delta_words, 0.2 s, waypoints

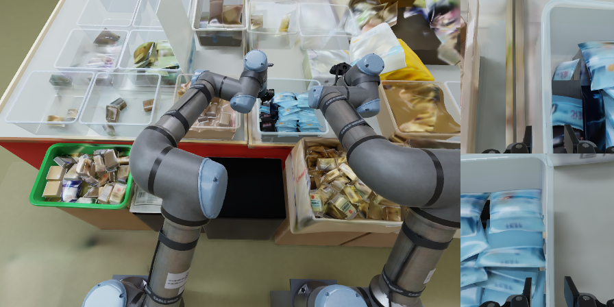R 417 855 716, -13 96 26, 99 14 -2, 36. L 129 850 722, 14 96 26, 99 -14 -2, 36. Camera 999, 1 88 48, 100 -1 0

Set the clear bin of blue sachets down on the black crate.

R down 8 near 1 tipaway 0 open 1 L left 1 down 7 near 1 tipaway 0 open 1
